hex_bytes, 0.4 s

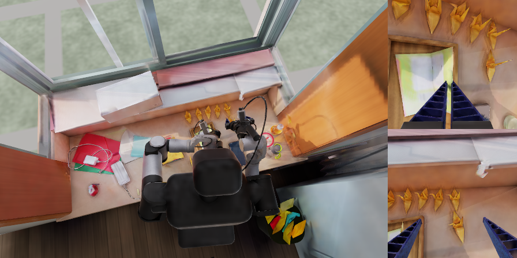R 247 1136 458, -16 60 79, 98 -1 20, 103. L 107 1234 389, 10 82 57, 88 -34 34, 8. Camera 1330, -1 95 32, 100 1 0

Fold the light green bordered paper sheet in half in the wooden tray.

80080080080080080000080A58D7DA7F77FD801FFF
